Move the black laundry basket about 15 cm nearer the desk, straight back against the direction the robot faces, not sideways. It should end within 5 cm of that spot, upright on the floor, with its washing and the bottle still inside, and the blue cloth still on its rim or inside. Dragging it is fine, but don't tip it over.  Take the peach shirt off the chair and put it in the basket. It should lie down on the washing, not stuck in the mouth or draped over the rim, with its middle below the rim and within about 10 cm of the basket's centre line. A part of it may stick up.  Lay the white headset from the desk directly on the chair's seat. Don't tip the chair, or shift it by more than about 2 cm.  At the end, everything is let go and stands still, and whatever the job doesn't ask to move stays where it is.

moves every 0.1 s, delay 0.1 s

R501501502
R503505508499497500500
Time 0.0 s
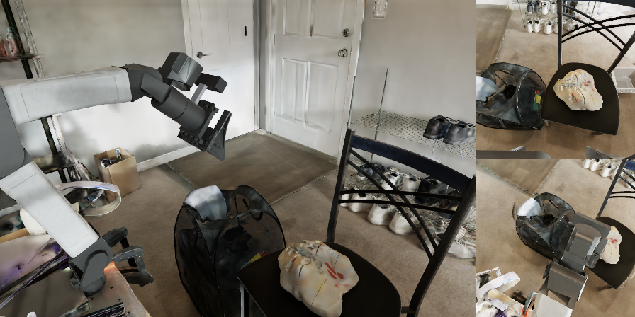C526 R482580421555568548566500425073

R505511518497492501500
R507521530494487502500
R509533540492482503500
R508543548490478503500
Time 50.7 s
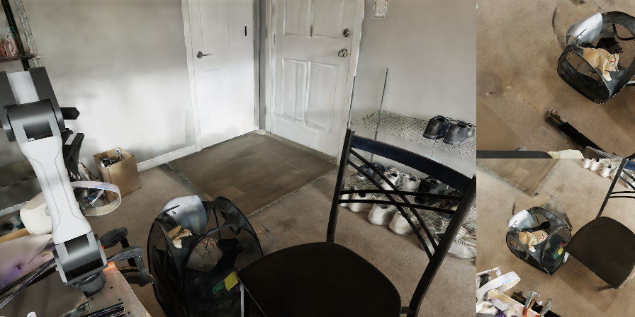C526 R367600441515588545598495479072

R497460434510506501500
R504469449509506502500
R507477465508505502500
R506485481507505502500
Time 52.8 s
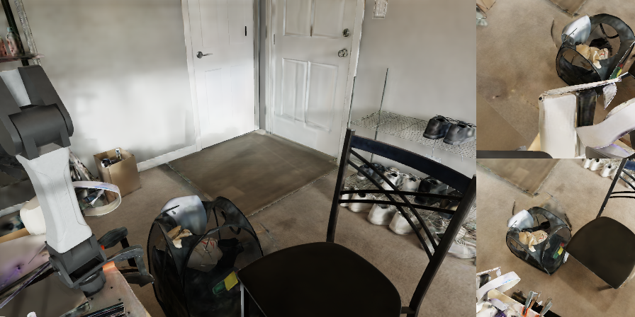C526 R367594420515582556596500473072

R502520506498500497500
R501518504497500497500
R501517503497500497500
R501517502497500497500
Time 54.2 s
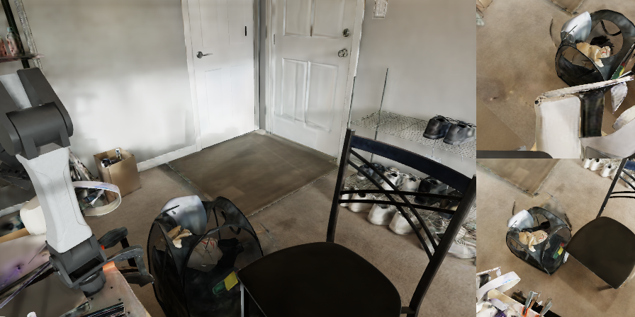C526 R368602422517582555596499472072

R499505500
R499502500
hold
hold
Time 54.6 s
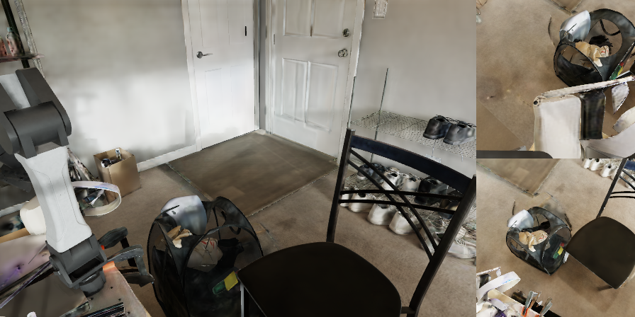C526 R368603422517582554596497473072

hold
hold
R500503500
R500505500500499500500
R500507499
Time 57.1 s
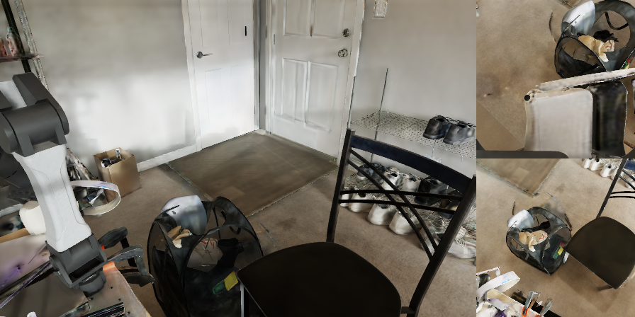C526 R367617422517582554597497474062

R500469504
R498459510502500502460
R498451517504499504460
R497448523506499505460
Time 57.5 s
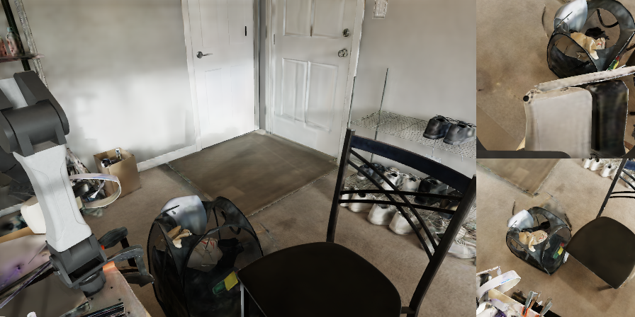C526 R371611420521585548596490474060

R495456524508500506490
R495466518508499505490
R495475512507499504490
R495477511507500504490
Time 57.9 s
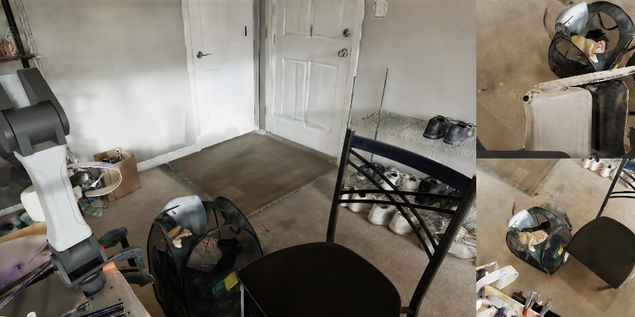C526 R371606423519585548596492475060

R496476512508500504490
R495476512508501504490
R497479511507501504490
R499483508506501502490
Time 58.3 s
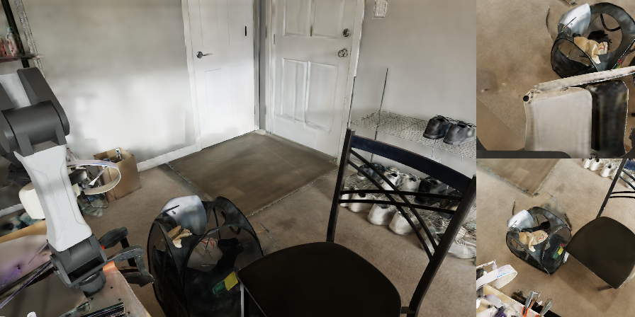C526 R369603425517585550597495475060

R502489505505501501490
R501492503503500501490
R501496501
R500498501
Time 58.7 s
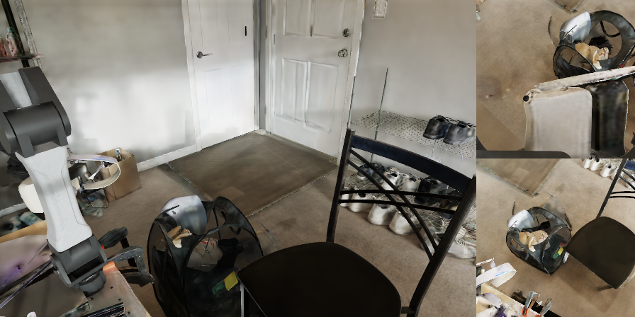C526 R370601426517583553597497474060

hold
hold
hold
R499501502
R501503508500502500490
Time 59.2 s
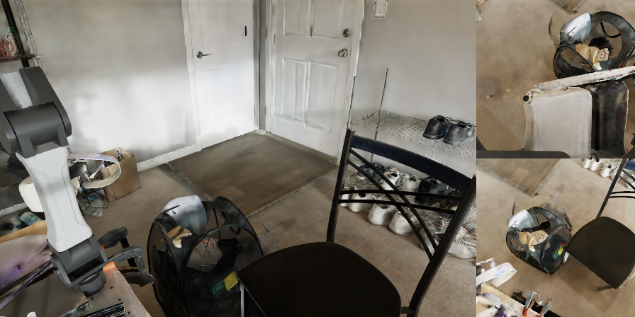C526 R370600426516583553597497474060

R503506516499503500490
R506510526498505500490
R509517535496505499490
R514526542494506498490
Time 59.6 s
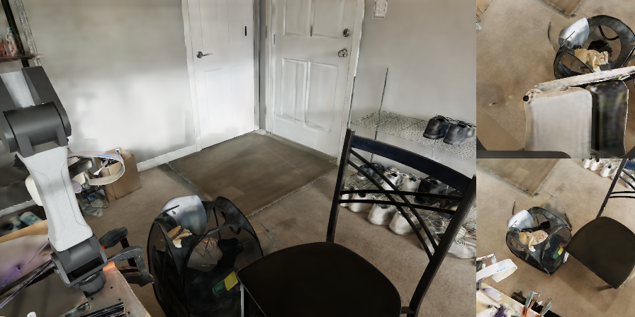C526 R372600435518582555595501468060

R521533547492506498490
R529536553491506499490
R538539557491507500490
R549543560492507501490
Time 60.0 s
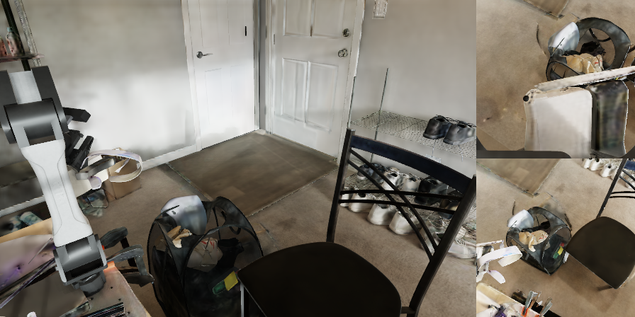C526 R383608454525583549590499456060

R561548559492507501490
R573552556491507502490
R585557551492506502490
R596560544493506503490
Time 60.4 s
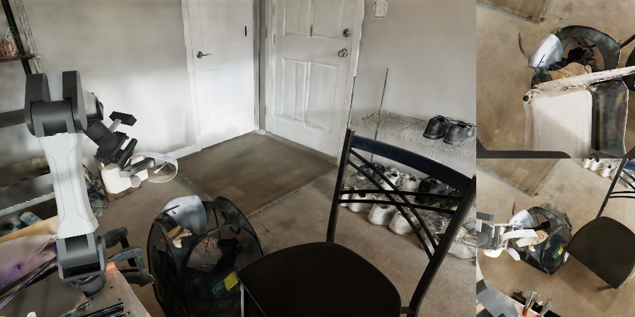C526 R410621477532584543581499442060

R605564533493506504490
R613567521494505504490
R617569508495505504490
R618571493496504504490
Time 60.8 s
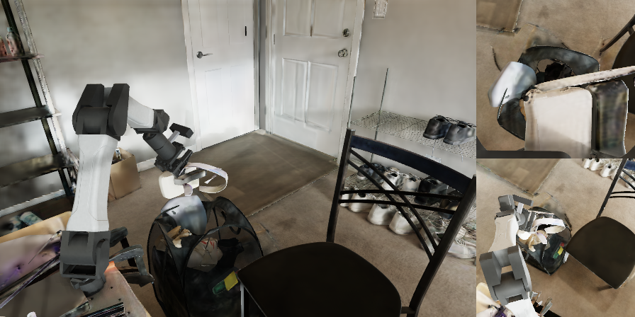C526 R453638487538585537571499429060

R616572480497504504490
R611572468498503504490
R604571457498503504490
R594569448499502504490
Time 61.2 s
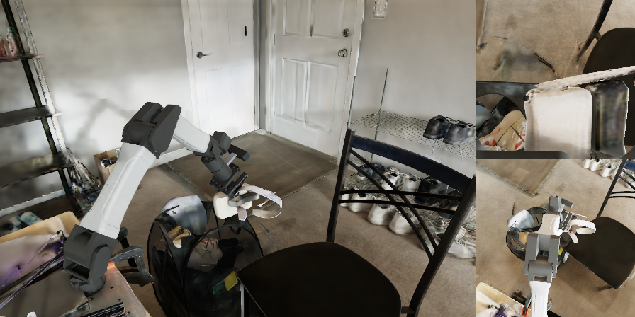C526 R498658477543585531560499420060

R583566443500501503490
R570562440500500503490
R557558441500500503490
R545554446501499503490
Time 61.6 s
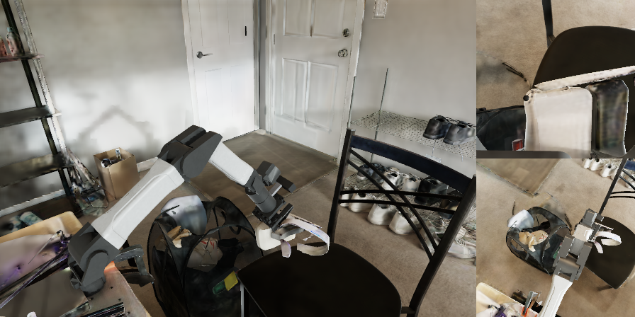C526 R529675454549584525550497414060

R534548454502498503490
R522542463502497503490
R511534475502496503490
R501526488503495503490
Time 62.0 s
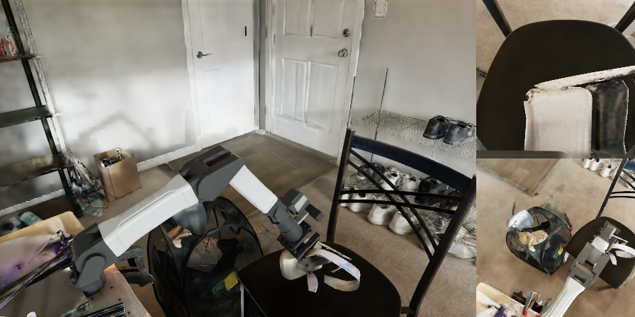C526 R544685435552583521545495411060

R493520502503494504490
R488517510504494504490
R487516511504494504490
R486517509503495505490
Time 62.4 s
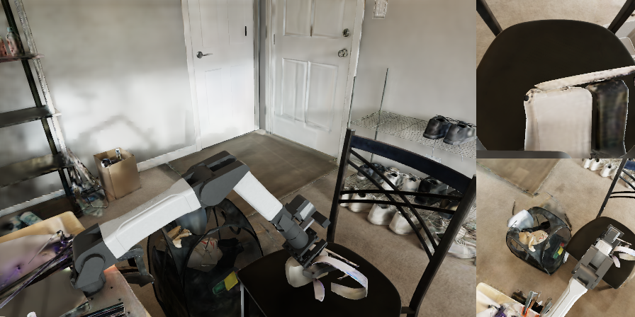C526 R546685434552582523546495411060

R485518508502495505490
R485518507502495505490
R486517506502496505490
R489512505501497503490
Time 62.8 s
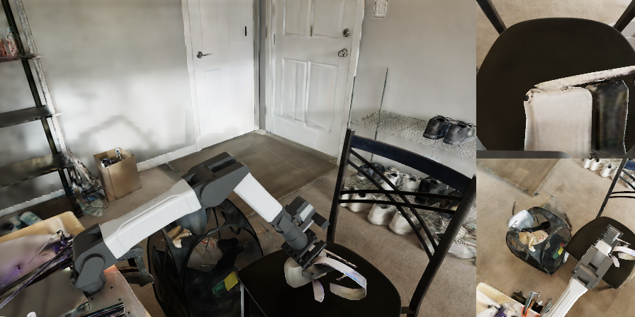C526 R544689435549583525548498412060

R494505505
R499499503
R501497501
R502498499
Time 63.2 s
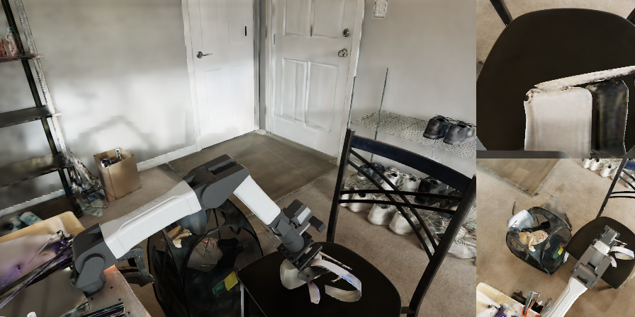C526 R542690436547584527550499414060

R502498498
R502498498
R502498498
R501498498
R501498498
R501498499
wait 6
R501509501
R503520501
R504530502
R503539501
R498542499
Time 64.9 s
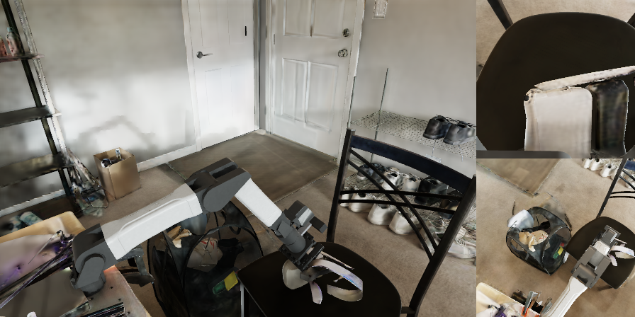C526 R544694438549583528550499414060

R497540498
R498532499
R501524500
R502515501
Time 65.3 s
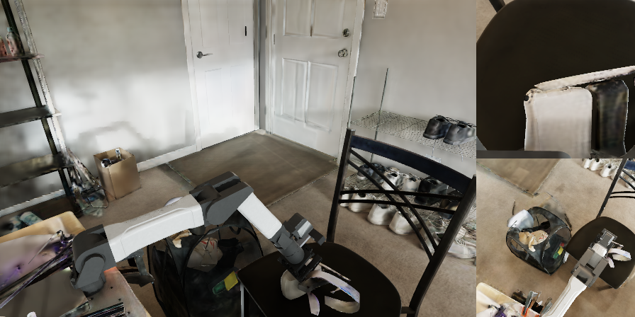C526 R543704437547584527550499414060

R502511501
R498512499500500501514
R497512499500500501514
R497512498500500501514
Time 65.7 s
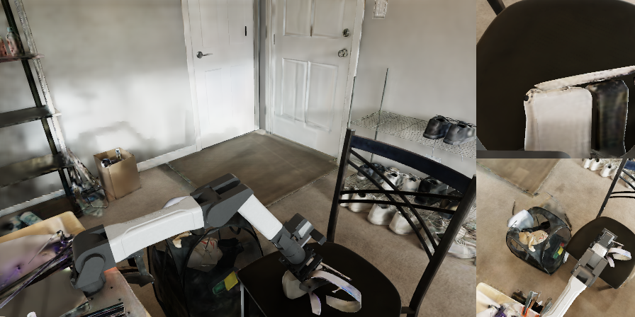C526 R545703438549583528550499414074

R493515497
R487520493498500504500
R486521492498500505500
R487520492498500504500
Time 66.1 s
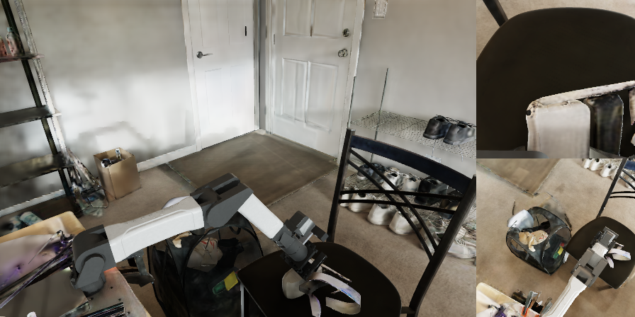C526 R546703439550582528550499414074

R484506491498500504500
R483489490
R482473489
R490452494
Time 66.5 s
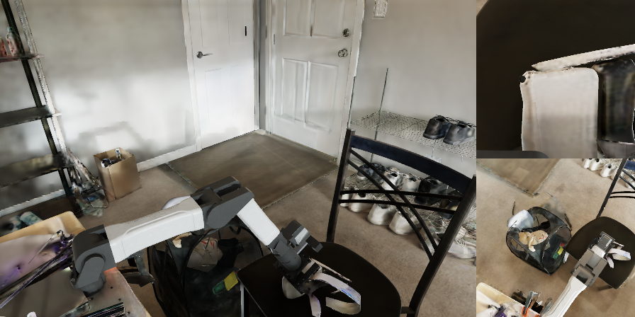C526 R535710433543587524550499414074

R504434502504500494500
R509427506504500492500
R508431505504500494500
R502438501503500496500
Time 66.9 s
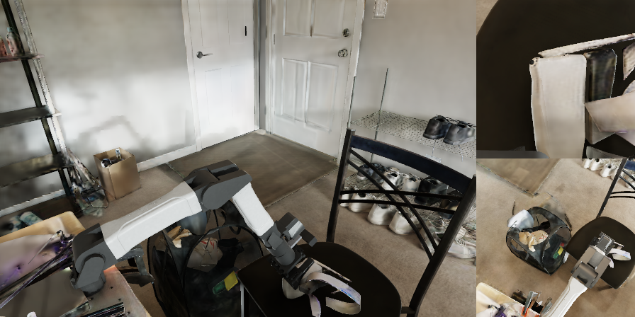C526 R534695432546585526550499414074

R498444499502500497500
R495446497
R499457499
R502468501502500497500
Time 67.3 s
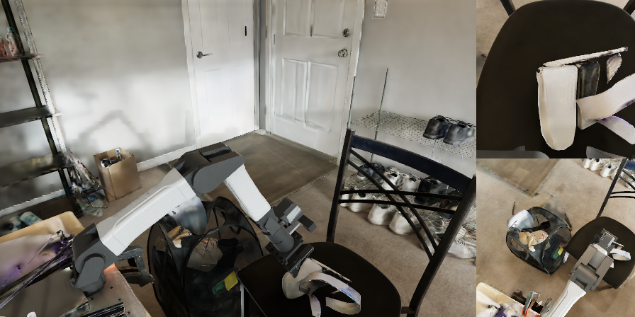C526 R532683431546585526550499414074

R503477502
R500483500
R501482501
R501483501
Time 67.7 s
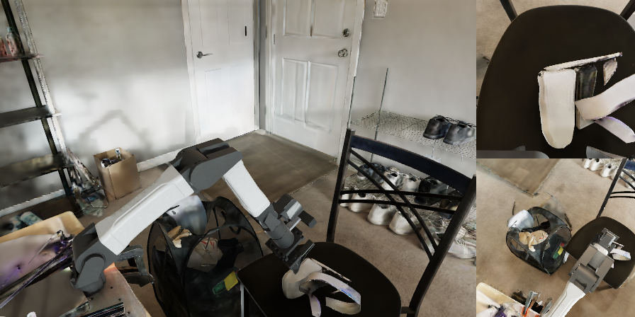C526 R532682431546585526550499414074

R503483502
R505486503
R503491502
hold
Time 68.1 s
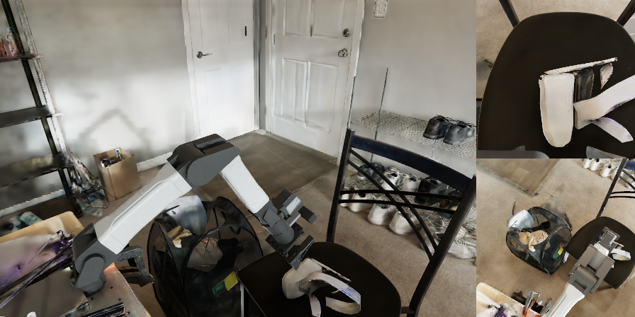C526 R534677432548583527550499414074

R498503499
R498503499
R499502499
R499502500
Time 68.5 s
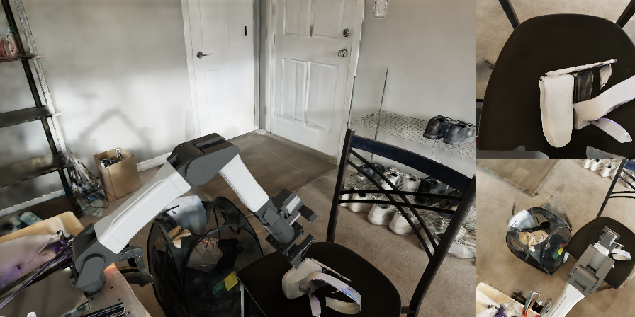C526 R533677431548583527550499414074

R499502499
R499502499
R499502500
hold
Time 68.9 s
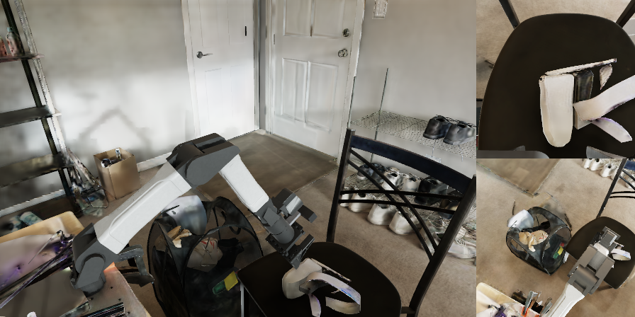C526 R533677431548583527550499414074

hold
hold
hold
hold
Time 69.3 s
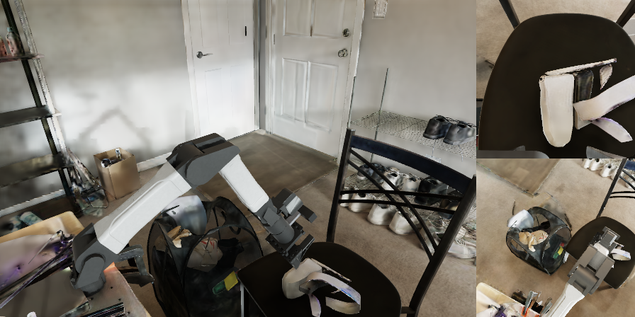C526 R533677431548583527550499414074

hold
hold
hold
hold
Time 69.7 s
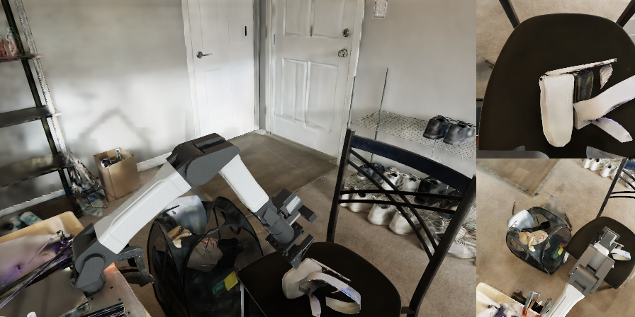C526 R533677431548583527550499414074

done
